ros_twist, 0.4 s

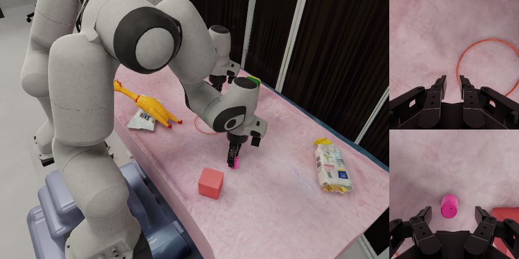R 468 -229 61, -1 0 -100, -80 -61 1, 68. L 602 68 72, 2 0 -100, -77 -64 -1, 22. Camera -1 -704 843, 38 60 -70, 84 -54 0

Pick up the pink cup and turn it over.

right_twist: {linear: {x: 0.000, y: 0.000, z: 0.000}, angular: {x: 0.00, y: 0.00, z: 0.00}}
right_gripper: {position: 0.069}
left_twist: {linear: {x: -0.050, y: 0.103, z: 0.094}, angular: {x: 0.00, y: 0.00, z: 0.00}}
left_gripper: {position: 0.022}
